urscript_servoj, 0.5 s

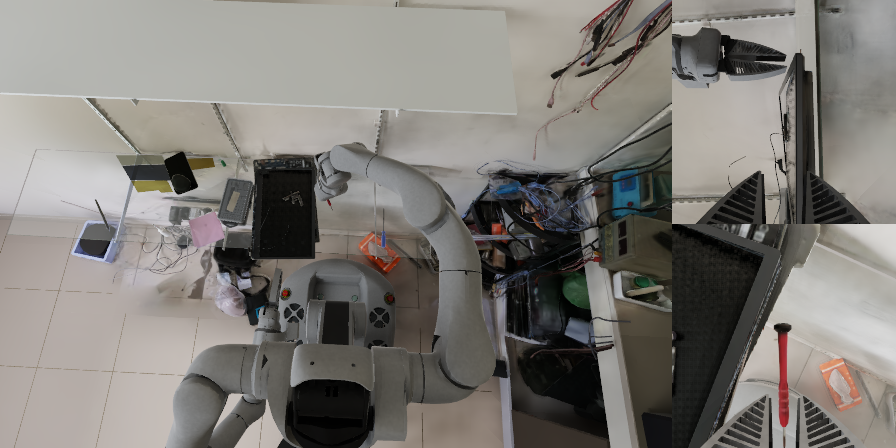R joints 25 -1 -125 -60 151 -45 -34, 554 49 46, 17 8 -98, 43 -91 0, 19. L joints 127 18 18 -99 78 19 52, 271 198 40, 100 -6 0, 0 4 -100, 30. Camera 35 -5 1269, 32 2 -95, 5 -100 0
servoj([0.4369, -0.0230, -2.1755, -1.0510, 2.6437, -0.7791, -0.5970]) # right
rq_move(214) # right
servoj([2.2164, 0.3223, 0.3090, -1.7354, 1.3626, 0.3368, 0.9053]) # left
rq_move(191) # left

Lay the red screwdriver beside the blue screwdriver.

servoj([0.3977, 0.0009, -2.1503, -0.9861, 2.6215, -0.8137, -0.6052]) # right
rq_move(212) # right
rq_move(188) # left
